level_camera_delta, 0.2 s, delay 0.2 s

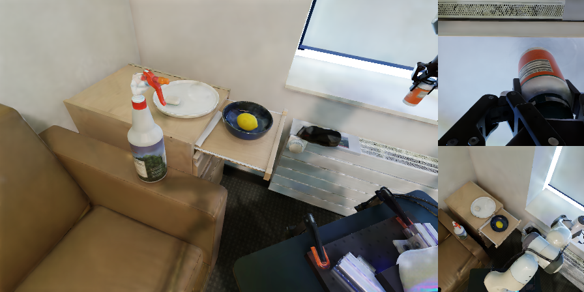R 786 353 716, 7 98 19, -92 0 38, 51. Camera 484, 5 70 71, 100 -7 0

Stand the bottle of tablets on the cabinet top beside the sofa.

R498496494499500499460
